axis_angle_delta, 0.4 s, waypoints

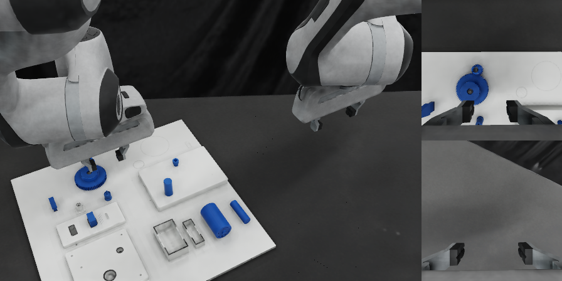R 529 -266 105, 0 0 -100, 39 -92 0, 76. L 503 191 57, 1 1 -100, 39 -92 0, 45. Camera -123 48 706, 71 -7 -70, -10 -99 0

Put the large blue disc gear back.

right position: 0.0 0.0 0.0; rotation: 0.01 0.55 0.84 0.1; gripper: 7.8
left position: -0.3 3.8 -1.0; rotation: -0.08 -0.70 -0.71 0.2; gripper: 4.5
